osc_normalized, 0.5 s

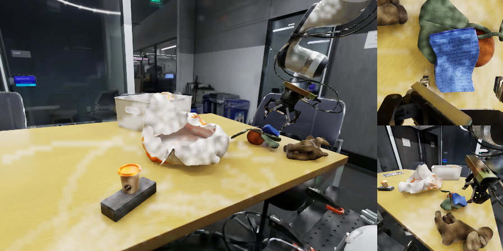R 472 -268 91, 18 44 -88, 82 42 39, 81. Camera 29 545 296, 78 -57 -26, -59 -81 4

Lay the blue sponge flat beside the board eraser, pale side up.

[0.002, 0.000, -0.001, 0.004, 0.001, 0.002, -0.94]
